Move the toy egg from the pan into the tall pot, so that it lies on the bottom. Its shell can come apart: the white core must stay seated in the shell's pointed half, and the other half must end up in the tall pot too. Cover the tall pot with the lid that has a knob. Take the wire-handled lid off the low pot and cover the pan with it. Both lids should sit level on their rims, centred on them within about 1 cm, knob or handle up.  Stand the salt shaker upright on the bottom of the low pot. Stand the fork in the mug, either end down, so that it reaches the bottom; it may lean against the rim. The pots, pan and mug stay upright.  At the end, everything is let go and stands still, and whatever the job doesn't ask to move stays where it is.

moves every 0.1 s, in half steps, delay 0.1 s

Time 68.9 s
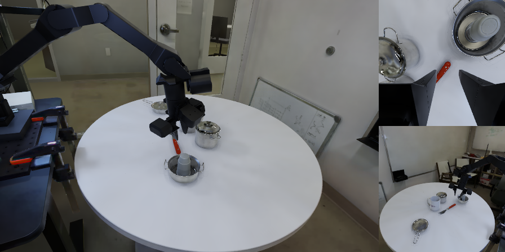C530 R498594394513598513428518433037

R487536540518544513500
R488534538516540514500
R488530533514536513500
R490524528511534512500
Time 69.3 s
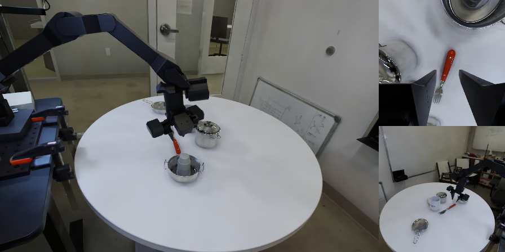C530 R495601402508598520410516458037

R492520524509528509500
R494516519506520508500
R497510511505512504500
R497504504
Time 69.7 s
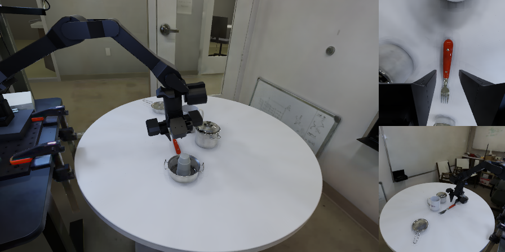C530 R493604405506597522404512473037

hold
hold
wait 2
R502508504
R502518508
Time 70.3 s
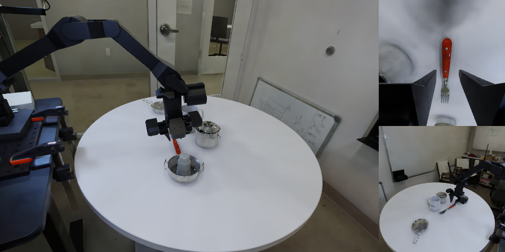C530 R493604405507597523404513474037

R503522510
R500522509
R501522506
R503524505
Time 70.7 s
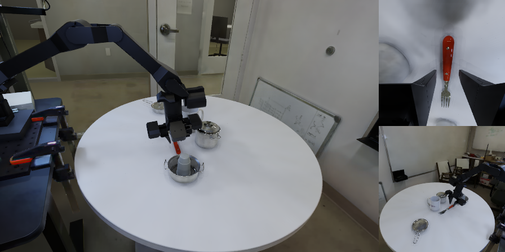C530 R494609407507597523404513474037

R502518504
R501512502
R502506499500500500492
R500502500500500500492
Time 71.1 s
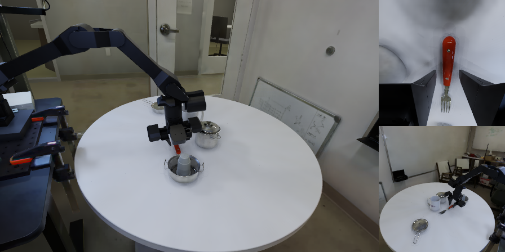C530 R494612408507597523404513474030

R500500500500502500485
R500500500498502501485
R500500500498500501488
R500502500500500500490
